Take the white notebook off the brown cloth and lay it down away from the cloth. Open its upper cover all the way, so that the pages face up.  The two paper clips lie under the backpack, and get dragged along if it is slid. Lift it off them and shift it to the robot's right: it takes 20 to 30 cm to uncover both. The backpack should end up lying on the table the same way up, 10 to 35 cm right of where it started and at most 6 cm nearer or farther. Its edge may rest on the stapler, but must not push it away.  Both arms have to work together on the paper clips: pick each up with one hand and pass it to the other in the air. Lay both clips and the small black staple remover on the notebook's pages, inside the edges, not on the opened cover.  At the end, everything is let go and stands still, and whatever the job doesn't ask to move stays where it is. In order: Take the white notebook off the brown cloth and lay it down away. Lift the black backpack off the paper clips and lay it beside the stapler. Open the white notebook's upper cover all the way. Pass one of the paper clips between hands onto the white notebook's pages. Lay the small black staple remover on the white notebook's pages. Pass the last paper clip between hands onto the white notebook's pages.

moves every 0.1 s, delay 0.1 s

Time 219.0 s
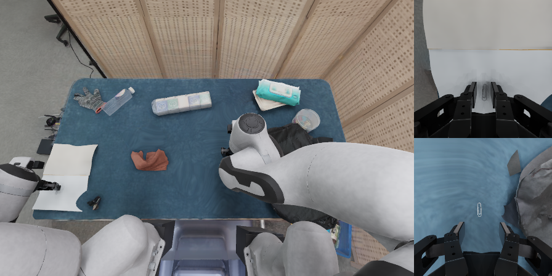C569 R530695304502600500600498498050e557549230 L335708275500600500600500498022e402557248

R497499500
R497499499
R497499499 L500482500
R497499499 L500465500
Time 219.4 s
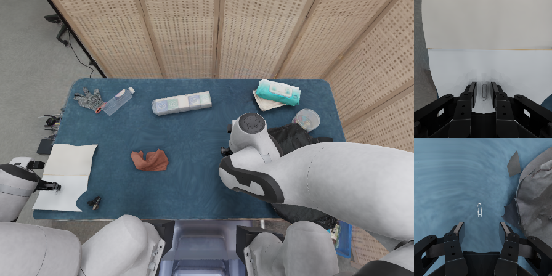C569 R530695304502600501600498497050e557549230 L335708275500600500600500498022e402557248

R498499499 L509456497499502500506
L522451493499502498506
L543460488499504496518
L561472481498506494513
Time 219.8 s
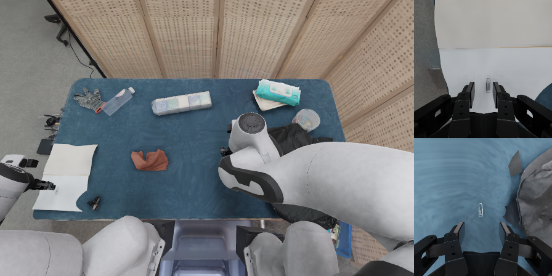C569 R529695304502600500600498498050e557549230 L334698274500600499600500494029e408553242

L573484476498507494523
L578489474497508494513
L578491474498508494523
L577490475498508494513
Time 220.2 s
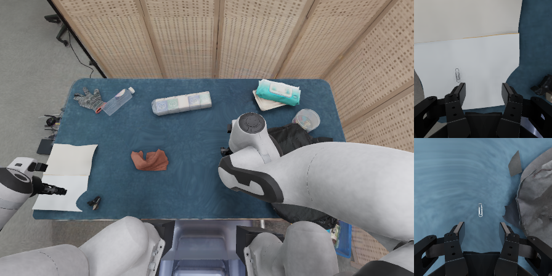C569 R530695304502600500600498498050e557549230 L349697269505600496599495487054e415549232

L570490478498508494519
L564490480498507495509
L551490484499505497511
L541491487499504498500
